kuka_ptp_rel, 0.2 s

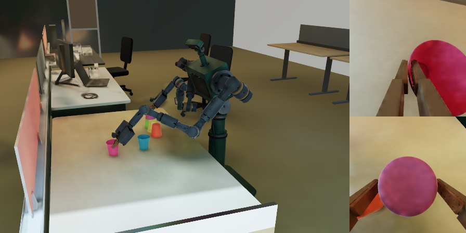R joints 144 -130 37 90 -44 -124 -127, 484 -103 151, 60 -22 -77, -34 -94 0, 71. L joints -153 -93 129 -76 -2 73 -44, 821 244 77, 65 -10 -75, 0 -99 13, 4. Base. Head 12 49. Camera 1091 1967 882, -33 -88 -34, -94 35 0

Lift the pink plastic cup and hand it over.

R: PTP_REL {A1 -0.26, A2 0.22, A3 -0.36, A4 0.00, A5 0.00, A6 0.26, A7 0.15}
R: GRIP(72.0)
L: PTP_REL {A1 0.28, A2 -0.71, A3 -0.91, A4 0.02, A5 0.49, A6 0.23, A7 0.65}
L: GRIP(0.0)
